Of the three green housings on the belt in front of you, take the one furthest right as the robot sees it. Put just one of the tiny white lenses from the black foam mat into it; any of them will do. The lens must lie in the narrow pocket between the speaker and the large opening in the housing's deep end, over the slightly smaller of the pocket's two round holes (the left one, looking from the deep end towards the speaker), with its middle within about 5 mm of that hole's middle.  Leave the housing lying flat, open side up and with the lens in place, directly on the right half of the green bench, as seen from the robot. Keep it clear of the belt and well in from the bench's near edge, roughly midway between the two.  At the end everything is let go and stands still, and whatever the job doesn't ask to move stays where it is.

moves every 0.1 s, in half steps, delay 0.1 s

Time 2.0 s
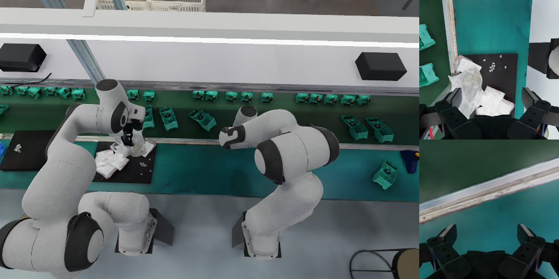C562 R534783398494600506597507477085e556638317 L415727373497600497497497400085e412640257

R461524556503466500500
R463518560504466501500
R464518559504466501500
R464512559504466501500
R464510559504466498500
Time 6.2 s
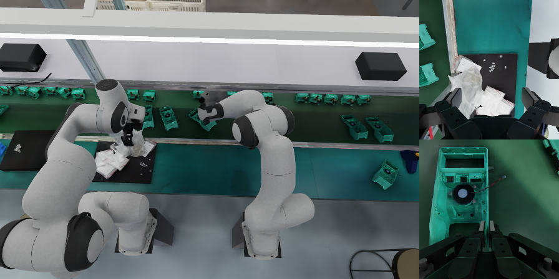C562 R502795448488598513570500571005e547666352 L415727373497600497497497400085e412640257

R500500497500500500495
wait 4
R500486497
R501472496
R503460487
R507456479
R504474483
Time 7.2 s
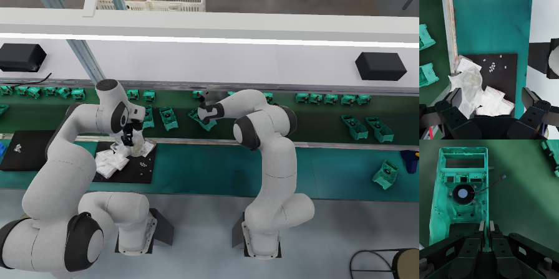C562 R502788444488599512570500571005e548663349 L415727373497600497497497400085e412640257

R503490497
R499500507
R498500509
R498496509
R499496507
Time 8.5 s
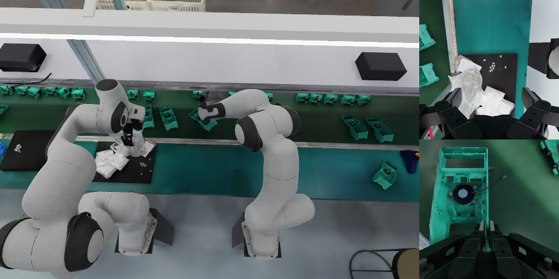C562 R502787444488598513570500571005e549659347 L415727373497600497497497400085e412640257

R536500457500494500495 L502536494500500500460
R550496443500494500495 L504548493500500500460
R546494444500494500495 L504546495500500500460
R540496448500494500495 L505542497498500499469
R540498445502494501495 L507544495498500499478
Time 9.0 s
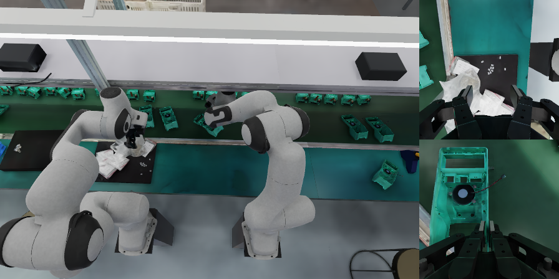C562 R513787432488599511566500575005e554653341 L415737371497600496496496400045e412640258

R543498445502494501495 L505544494500498500487
R545496446500494503495 L505542494
R543496448499494502495 L505542494
R543496448500494500495 L505544497
R543498445502494501495 L505546497498500499500
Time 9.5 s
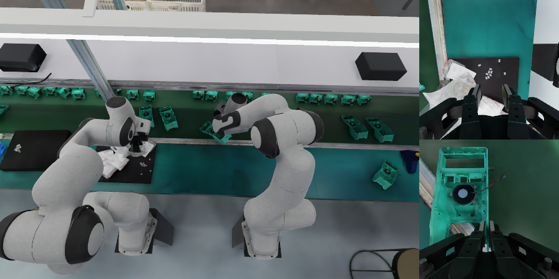C562 R526787417487599510561500579005e560646333 L416750369497600496497496400032e412638262

R540498445502494501495 L505544494
R545498446502494501495 L504542495
R543496448500494500495 L504542495
R542496446500496500495 L505544494
R545496446500496500495 L505544494
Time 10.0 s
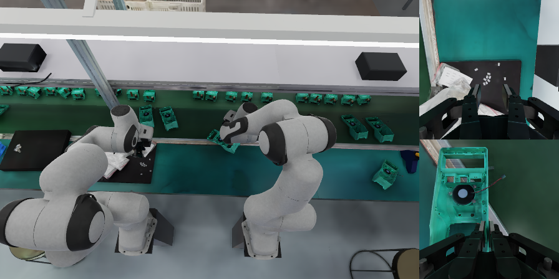C562 R536787404486599509557501582005e563642325 L417760367498600495497495400032e412636269

R543496448502494501495 L505544494498500499500
R545498446502494501495 L505544494
R543498448502494501495 L505544494
R542498446500494500495 L505542491
R543496448500494500495 L503542490
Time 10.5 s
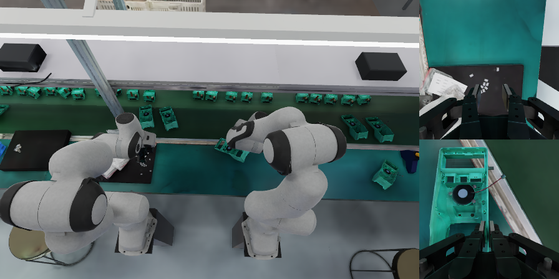C562 R547787391485599508552501586005e564637316 L418771365498600494497494400032e412634279

R543496448500494500495 L505542491497498500500
R545496446502494501495 L505544491
R545498446503494500495 L505542491
R542504449501494498495 L503540490
R536508457 L502536488
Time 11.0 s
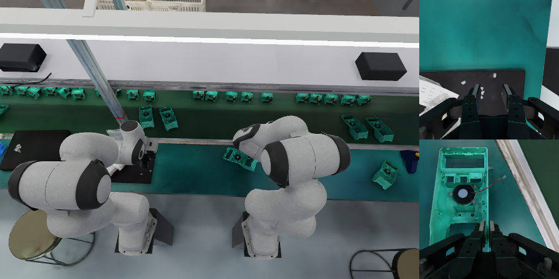C562 R559787376485599508546500589005e562635308 L418783362498600493497493400032e413633291

R527508470500498500495 L502526494
R517512483502496501495 L502526494
R509516489 L502526491
R508520491500498500495 L500528490
R507512495 L501514496
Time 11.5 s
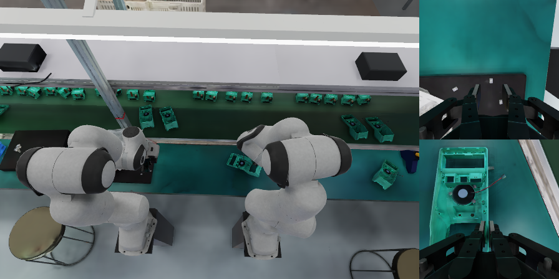C562 R562791372484598507543500590005e563635308 L418789359498600493497493400032e414633299

R503504500 L501510498
R502502501 L501510496
R501504498 L501516493
R501504498 L499516494
R502504501 L498514496
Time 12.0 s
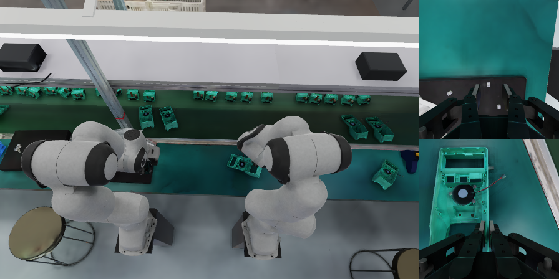C562 R563792372484598507543500590005e564636310 L419792358498600492497492400032e414633304

L498514496
L500508497
hold
hold
hold
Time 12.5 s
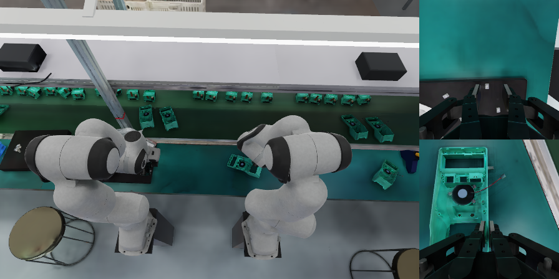C562 R563792372484598507543500590005e564636311 L418794358498600492498492400032e414634307

L502504504500500500483
L506508508503500500483
L508512509503500500486
L506508505500500500495
L503508503
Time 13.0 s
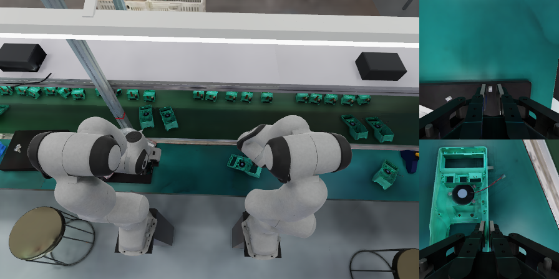C562 R563792372484598507543500590005e564636311 L420795359498600493497493400015e414635311

L503510503503500500500
L503514500
L502512501
L500508500
L499506502
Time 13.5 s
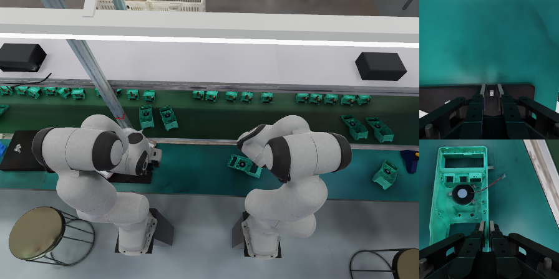C562 R563792372484598507543500590005e564636311 L420797360498600495497495400015e415635314

L500506500
L499506502
L499506502
L499506502
L499504502
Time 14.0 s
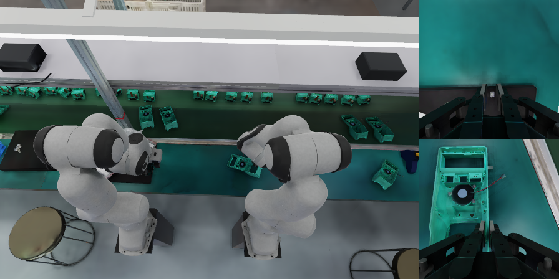C562 R563792372484598507543500590005e564636311 L420798360498600495497495400015e415636316

L499504502
L499504502
L500500500
hold
hold
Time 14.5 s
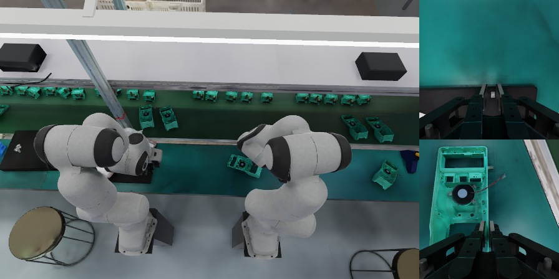C562 R563792372484598507543500590005e564636311 L420799360498600495497495400015e415636316

hold
L500500500500500500485
L500500500500500500485
L498502499500500500488
L500502497500500500495
L500502497500500500495
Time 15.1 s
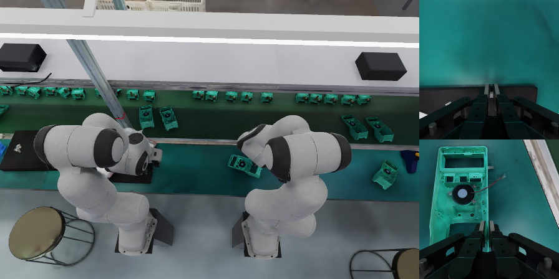C562 R563792372484598507543500590005e564636311 L420799360498600495498495400005e415636315

L501500498500500500495
L500500500
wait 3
L500488500
L500476503
L508456509
L516444516
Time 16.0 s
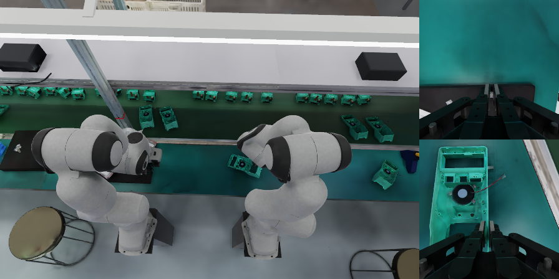C562 R563792372484598507543500590005e564636311 L421793361498600495498495400005e415635310

L515464510
L507488504
L500506500
hold
L499496504
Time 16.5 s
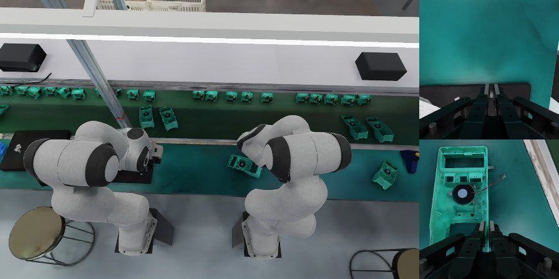C562 R563792372484598507543500590005e564636311 L422790361498600495497495400005e415633303

L499496504
hold
hold
hold
R500500500500500500520 L526490506500502500495
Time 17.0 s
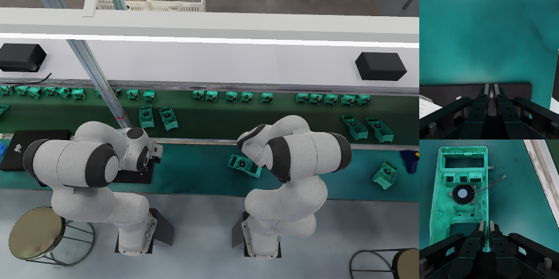C562 R563792372484598507543500590005e564635310 L423790362498600495497495400005e416633302

R500500500500500500520 L552482512497506500495
R503484497500500500532 L571478514497506500495
R505470497500500500524 L568482515497504500495
R507460495500498500515 L561486511499504502495
R508462494500498500506 L564486511499506502495
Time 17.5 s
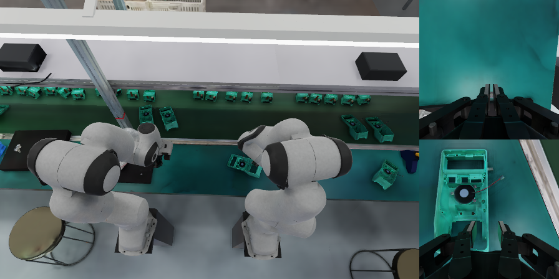C562 R563787372484598508543499590038e561634304 L437785365497600493492493401005e418633300

R512466495 L568488509497506500495
R514466496 L566490508497504500495
R518468497497504500540 L566492505497504500495
R522472495497508500540 L567492503499506502495
R529476496496508499540 L567494503497506500495
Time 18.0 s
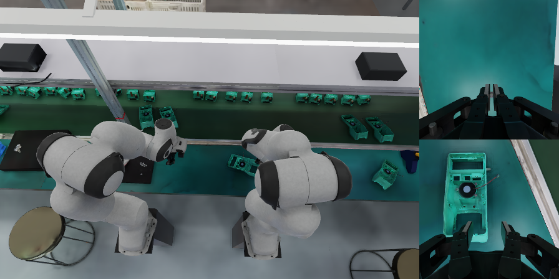C562 R567778371485599508546500589049e556633291 L455782367496600492487492401005e421634302

R531478497497508497536 L567496503
R533482498497508497527 L567498501497504500495
R534486500496508499519 L568500496499506502495
R537492499496510499510 L568500496499506502495
R538494501497510497500 L567502498499504502495
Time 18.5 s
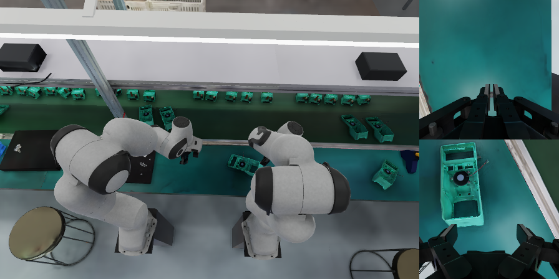C562 R576774371487599506553501585085e554633287 L473781366496599491482490402005e425635308

R537498499497508497500 L564502498497504500495
R537498499496508499500 L565502497497506500495
R538498501496510499500 L565502497499506502495
R538500501497510497500 L567502498499506502495
R536500501497508497500 L567502498499504502495
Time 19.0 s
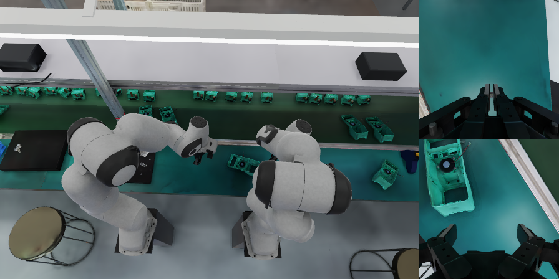C562 R587773370491599505561502579085e555633290 L492781365495599489476488404005e431638315

R537500502497508497500 L567502498497504500495
R540498502497508497500 L567502498499506502495
R538500501498510499500 L568502496499506502495
R537500499498510499500 L567502498499504502495
R538500501496508499500 L565504497499504502495
